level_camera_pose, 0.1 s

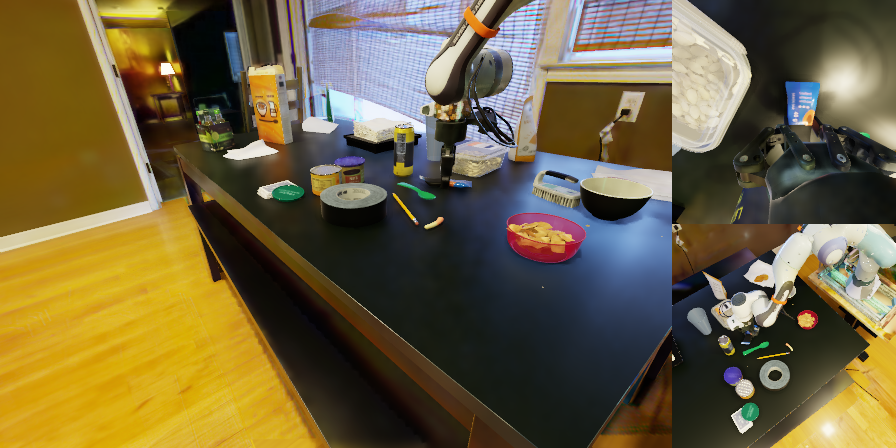R 278 319 840, 0 100 0, -33 0 -94, 45. Camera 330, -3 45 89, 100 7 0
R570580460500600500467500406045

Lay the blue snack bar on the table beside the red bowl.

R569577459500600500467500406004
